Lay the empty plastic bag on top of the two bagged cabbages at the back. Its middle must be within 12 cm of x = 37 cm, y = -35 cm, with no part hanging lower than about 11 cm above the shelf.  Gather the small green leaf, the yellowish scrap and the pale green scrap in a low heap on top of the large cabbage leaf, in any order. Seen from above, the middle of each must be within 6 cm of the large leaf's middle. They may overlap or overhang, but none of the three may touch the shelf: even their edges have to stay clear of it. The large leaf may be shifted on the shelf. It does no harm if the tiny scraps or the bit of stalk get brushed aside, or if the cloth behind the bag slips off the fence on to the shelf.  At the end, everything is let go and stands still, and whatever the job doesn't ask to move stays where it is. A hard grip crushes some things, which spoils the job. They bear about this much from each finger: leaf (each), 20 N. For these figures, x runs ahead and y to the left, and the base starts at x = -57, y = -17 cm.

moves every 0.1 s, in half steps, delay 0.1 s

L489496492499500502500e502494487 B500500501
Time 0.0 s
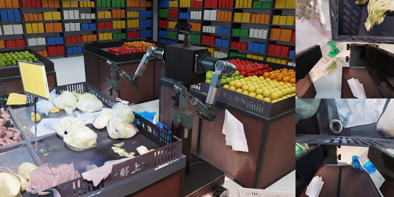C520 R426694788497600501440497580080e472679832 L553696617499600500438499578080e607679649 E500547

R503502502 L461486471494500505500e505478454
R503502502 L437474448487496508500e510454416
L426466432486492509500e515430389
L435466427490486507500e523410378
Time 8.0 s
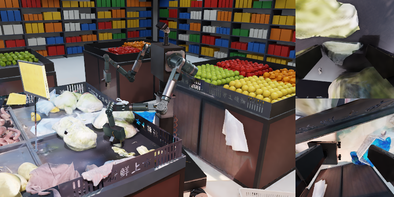C520 R403694856498600502468497595080e460679883 L448737657513596523413499550080e523658641 E500547

L500506500
L500504500500500500495
L502504501500500500495
L502502501500500500495
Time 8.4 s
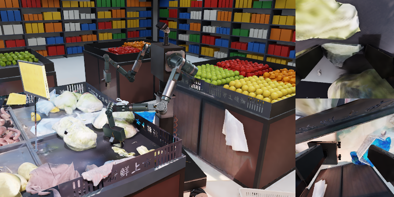C520 R403694856498600502468497595080e460679883 L448738657513596523413499549075e523659641 E500547

L500500500501500498495
L500500500500500500495
L498500499500500500495
hold
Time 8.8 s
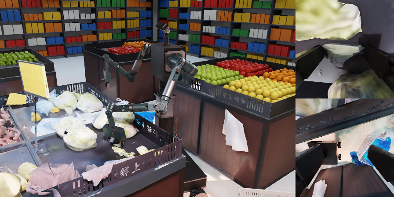C520 R403694856498600502468497595080e460679883 L448738656513596524413500549071e523659641 E500547

L500500500
hold
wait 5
L499480496
L499460489
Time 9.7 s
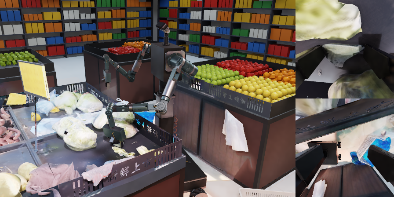C520 R403694856498600502468497595080e460679883 L448737657514596524413500550071e524658640 E500547

L519446475
L536436461
L553430454
L569434449
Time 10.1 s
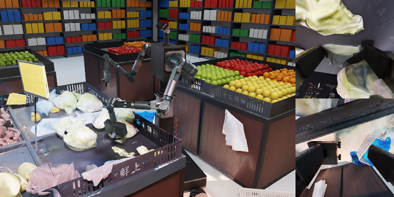C520 R403694856498600502468497595080e460679883 L457722649513596524413500550071e530655633 E500547

L539464471
L509492490
hold
hold
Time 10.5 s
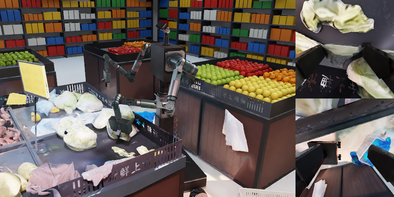C520 R403694856498600502468497595080e460679883 L460719645513596523413500549071e538655628 E500547

hold
L518508489500502500500e518504495
L566532467502512501500e562514485
L617550446502522501500e605518475
L641548436498526499500e624510475
L634538442497526497500e612500477
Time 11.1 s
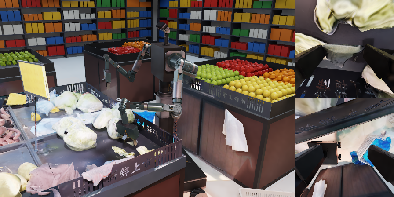C520 R403694856498600502469497595080e460679883 L480727636516596522422499562071e551656625 E500547

L593522461499518497500e574492486
L539510483499506497500e532496493
L509502497
hold
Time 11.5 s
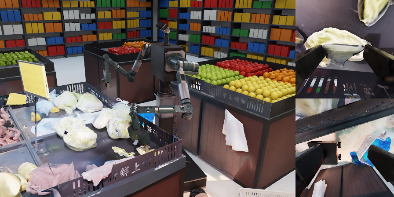C520 R403694856498600502468497595080e460679883 L493730631519596519426501568071e564656623 E500547

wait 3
L500506500
L500514500
L500508500500500500509
L500502500500500500509
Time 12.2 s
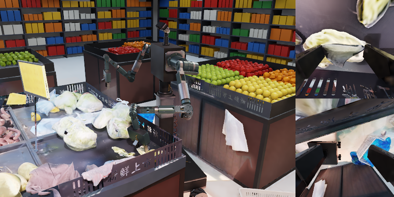C520 R403694856498600502468497595080e460679883 L492731631518596519426500568076e564656623 E500547

hold
hold
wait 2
L500480500
L498458499
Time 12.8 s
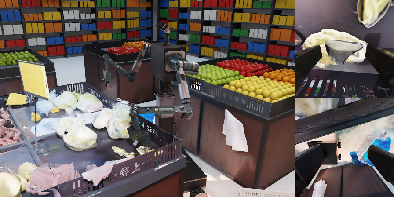C520 R403694856498600502468497595080e460679883 L493730631519596520426501568079e565655623 E500547

L513450481494488504495
L527450463489474507495
L538450454488470505495
L543452451488470505495
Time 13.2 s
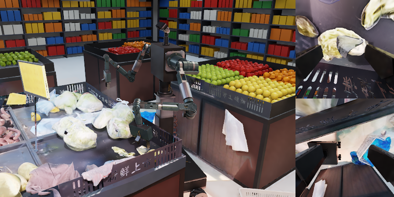C520 R403694856498600502468497595080e460679883 L496719625512598516417502555074e571652620 E500547

L526472471492482504495
L507494492497496501495
L502500501500500500495
L500500500500500500495
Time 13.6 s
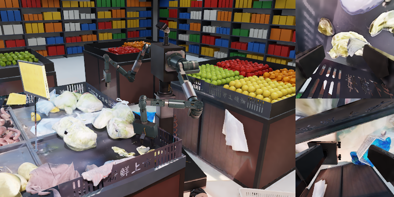C520 R403694856498600502468497595080e460679883 L500715621510599513413502548067e578649619 E500547

hold
hold
hold
L502512492497494501500e507504504
L513544475492482506500e529518516
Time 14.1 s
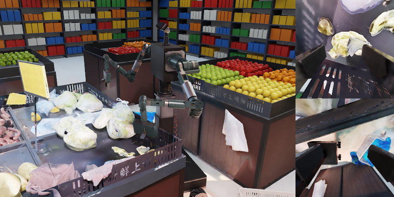C520 R403694856498600502468497595080e460679883 L500718619507599512411501545065e581651621 E500547

L529574455487470508500e553530530
L549586440483464507500e567530539
L557576441482468505500e566524536
L546548460489480503500e546512526
